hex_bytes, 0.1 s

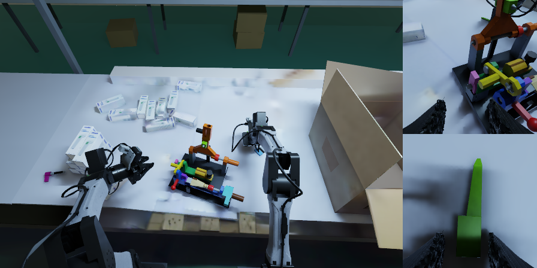R 239 856 637, -4 87 49, 100 1 8, 38. L -210 688 412, 71 38 59, 66 -7 -75, 38. Camera 872, -1 78 62, 100 1 0

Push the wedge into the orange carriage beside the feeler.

800800800800800800FFF80080080080080080095C
